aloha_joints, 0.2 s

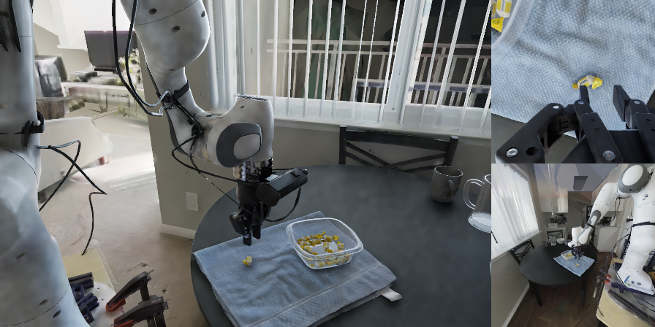R joints -9 12 13 -145 -10 155 -92, 450 35 99, -2 -4 -100, -96 -27 3, 29. Camera 62 -502 602, 51 75 -42, 82 -57 0
[-0.156, 0.210, 0.226, -2.532, -0.175, 2.698, -1.606, 0.34]

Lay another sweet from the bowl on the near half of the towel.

[-0.162, 0.267, 0.221, -2.352, -0.157, 2.528, -1.581, 0.35]
